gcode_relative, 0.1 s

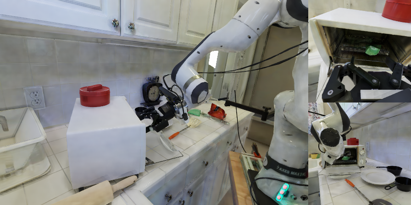R 558 92 123, 69 62 -38, 69 -71 9, 88. Camera 315 636 417, 30 -90 -30, -94 -34 6

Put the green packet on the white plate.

G91 G1 X2.9 Y0.4 Z-0.6 A0.8 B0.3 C-1.1 S87.8
